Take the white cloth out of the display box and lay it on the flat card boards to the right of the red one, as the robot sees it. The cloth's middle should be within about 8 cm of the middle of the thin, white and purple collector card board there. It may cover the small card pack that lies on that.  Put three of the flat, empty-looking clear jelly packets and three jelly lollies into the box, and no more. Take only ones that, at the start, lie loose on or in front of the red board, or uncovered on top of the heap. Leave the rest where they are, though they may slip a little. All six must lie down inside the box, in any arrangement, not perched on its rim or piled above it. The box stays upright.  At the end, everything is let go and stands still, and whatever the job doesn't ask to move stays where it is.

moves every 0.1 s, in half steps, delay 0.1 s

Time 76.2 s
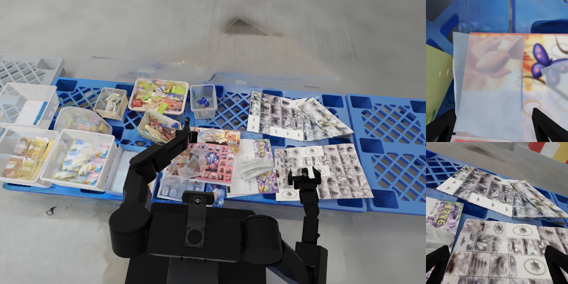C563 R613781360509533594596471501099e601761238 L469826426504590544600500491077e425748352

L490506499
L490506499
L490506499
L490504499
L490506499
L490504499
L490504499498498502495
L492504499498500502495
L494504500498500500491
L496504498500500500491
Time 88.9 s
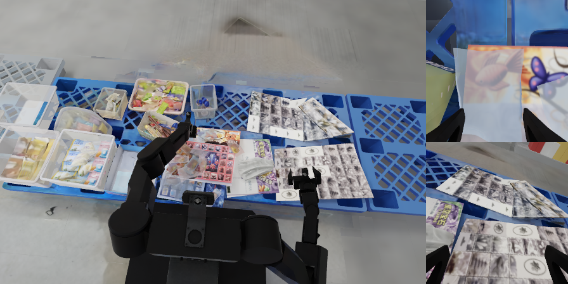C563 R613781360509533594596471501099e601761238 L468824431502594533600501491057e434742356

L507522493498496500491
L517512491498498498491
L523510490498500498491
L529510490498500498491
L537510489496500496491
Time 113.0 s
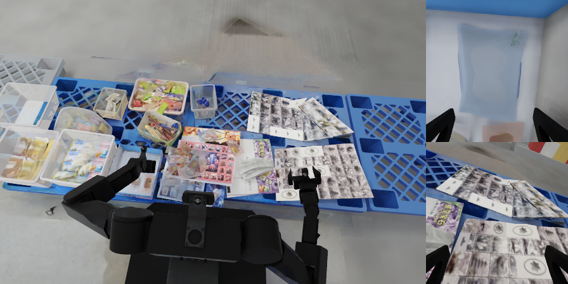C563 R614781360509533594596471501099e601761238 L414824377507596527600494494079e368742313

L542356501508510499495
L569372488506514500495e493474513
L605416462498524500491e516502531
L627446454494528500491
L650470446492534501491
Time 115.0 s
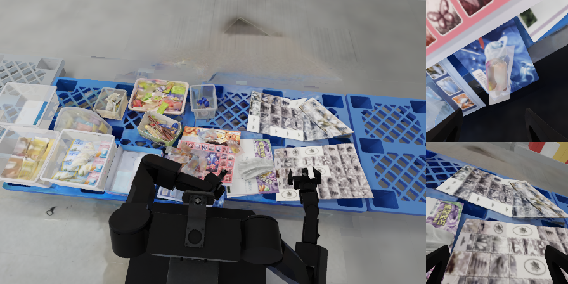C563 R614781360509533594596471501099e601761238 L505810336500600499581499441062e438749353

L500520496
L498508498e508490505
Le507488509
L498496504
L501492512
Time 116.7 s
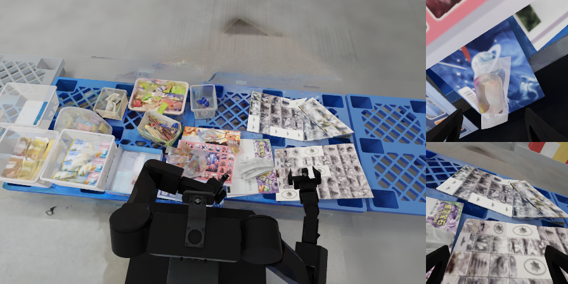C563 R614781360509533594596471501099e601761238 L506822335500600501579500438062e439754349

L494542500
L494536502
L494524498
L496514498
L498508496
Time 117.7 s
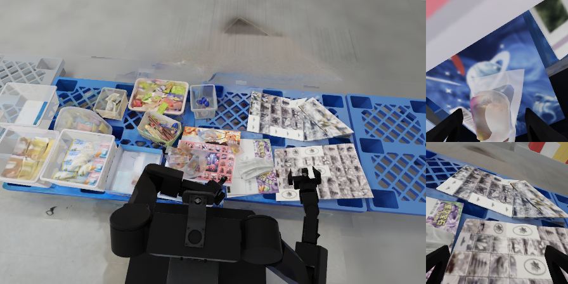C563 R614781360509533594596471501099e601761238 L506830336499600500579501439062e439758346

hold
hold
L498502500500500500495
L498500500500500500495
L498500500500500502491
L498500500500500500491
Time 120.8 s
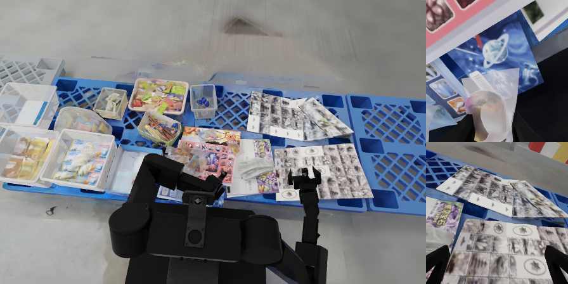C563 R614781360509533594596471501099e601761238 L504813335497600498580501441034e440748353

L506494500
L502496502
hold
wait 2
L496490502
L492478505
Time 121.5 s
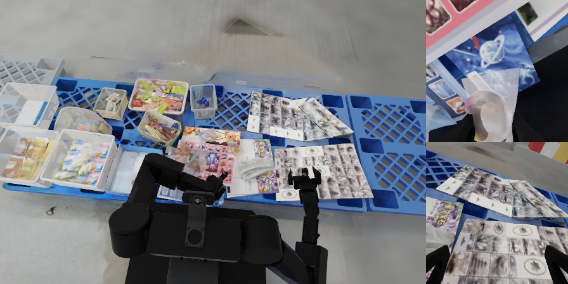C563 R614781360509533594596471501099e601761238 L505812335499600499580500440034e440746354

L483450511
L473430516
L448424530502496500500e453424534
L421430542502492500500e422420528
L392458559504488500500
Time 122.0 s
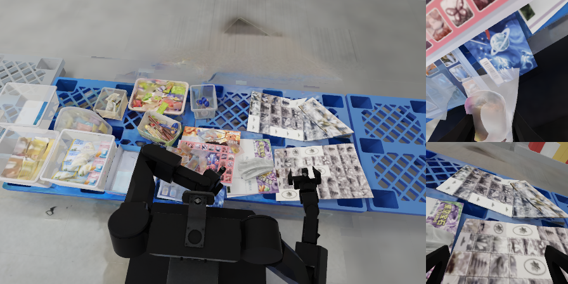C563 R614781360509533594596471501099e601761238 L500798338499600498580500439034e435736359

L377484562500482500500
L364502559498478502500
L366504561498478502500
L370504558498478502500
L367504563500476502500e377460446
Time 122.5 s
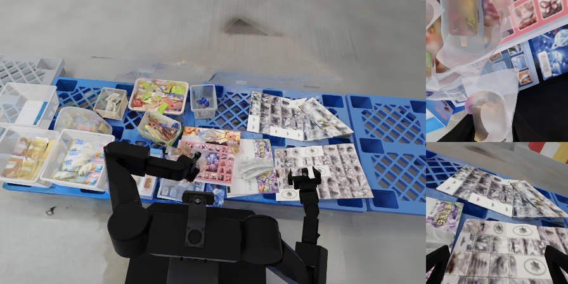C563 R614781360509533594596471501099e601761238 L472793353500600499586500449034e403725355

L363506565498476502500e387458441
L358502580502474506500
L356502582504472506500
L358504576502474504500
L353504574500472506500
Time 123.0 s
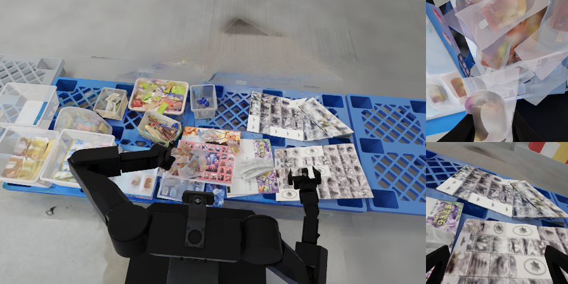C563 R614781360509533594596471501099e601761238 L443793366501600498591498459034e379716341

L350502578502470506500
L354510576502470504500
L351518572500470506500
L368542559500474506500
L387562547500478506500e495530486
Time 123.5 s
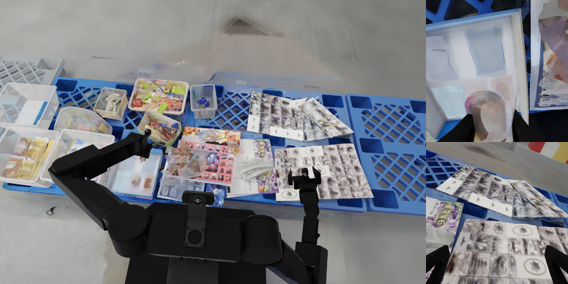C563 R614781360509533594596471501099e601761238 L415796382501600499596499473034e369712332

L416598523496484504500e508556497
L438636505494488504500
L468632497492494505500
L478612498494494504500
L472584496496494504500
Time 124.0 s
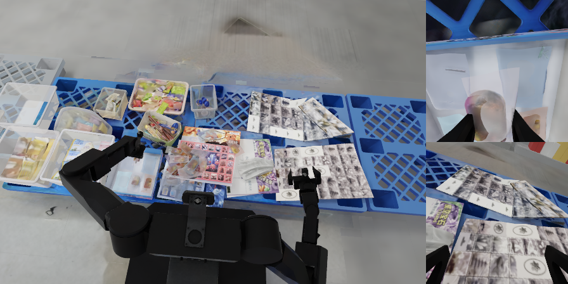C563 R614781360509533594596471501099e601761238 L403818389502600501598498479034e373722333

L467568489494494506500
L473552488496494506500
L481544489496496504500
L485532487496498502514
L483522487496496504513e501518492
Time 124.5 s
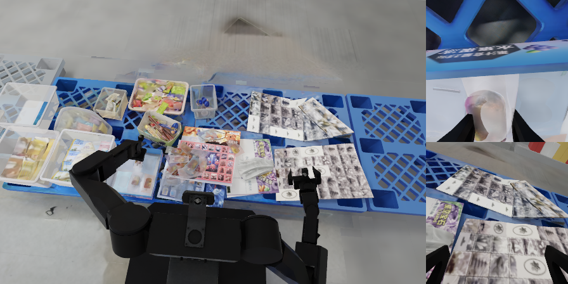C563 R614781360509533594596471501099e601761238 L402828390501600501598499480036e377729336

L483516485496496504509
L487516487
L487514489
L487512491
L489510491
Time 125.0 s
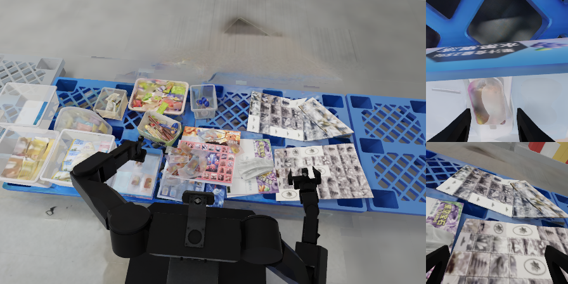C563 R614781360509533594596471501099e601761238 L401830389500600500598500480046e377730335

L494506494
L498502498
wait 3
L498490496
L500478496
L499446492
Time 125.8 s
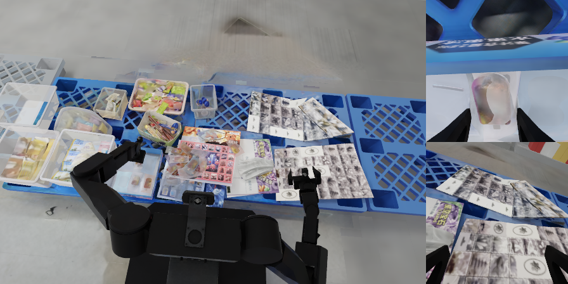C563 R614781360509533594596471501099e601761238 L399830388499600498598501482046e377730334

L499416488
L493380491
L500360494506504498500
L509372493506506496500
L511392491506506496500e463456461
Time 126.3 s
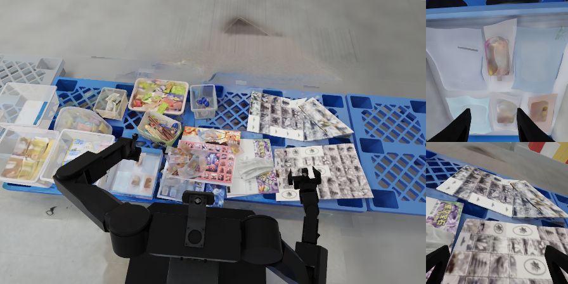C563 R614781360509533594596471501099e601761238 L398810383498600496599502483046e368720328

L509428491504504498500e474474470
L506450496506502498500
L501474492
L496482496
L494484500
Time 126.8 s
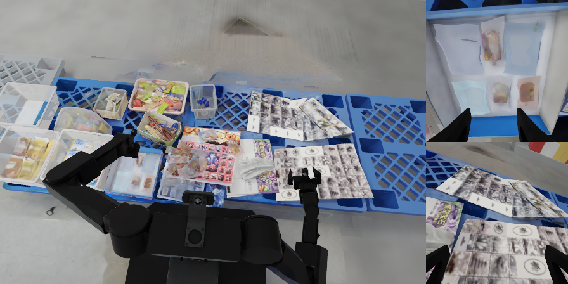C563 R614781360509533594596471501099e601761238 L400799381499600497598500482046e364715324

L496486502
L496486502
L496486502
L496488500
L498494500
hold
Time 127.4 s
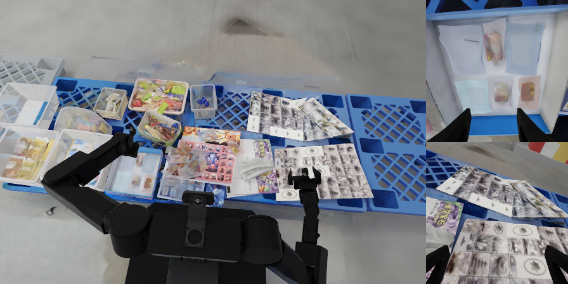C563 R614781360509533594596471501099e601761238 L399797382499600498598500482046e363714323

hold
hold
hold
hold
hold
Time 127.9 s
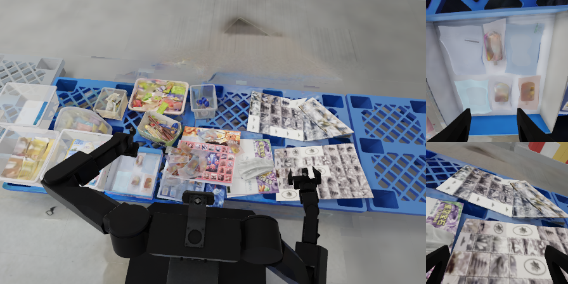C563 R614781360509533594596471501099e601761238 L399797382499600499598500482046e363714323

hold
hold
hold
hold
hold
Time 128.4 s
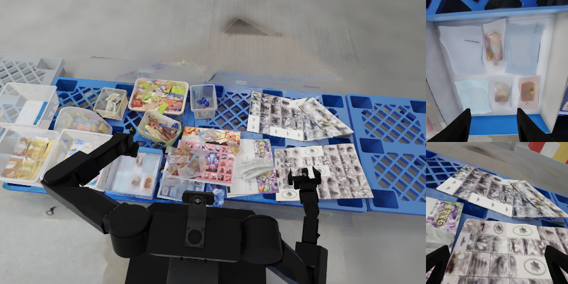C563 R614781360509533594596471501099e601761238 L399797382499600499598500482046e363714323

hold
hold
hold
hold
hold
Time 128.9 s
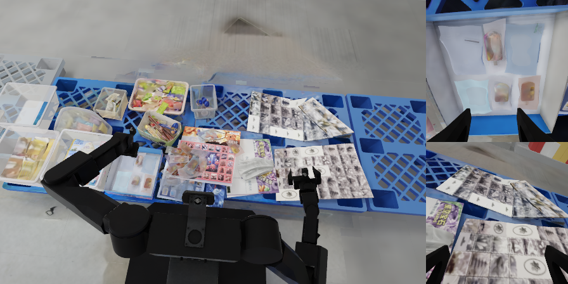C563 R614781360509533594596471501099e601761238 L399797382499600499598500482046e363714323

done
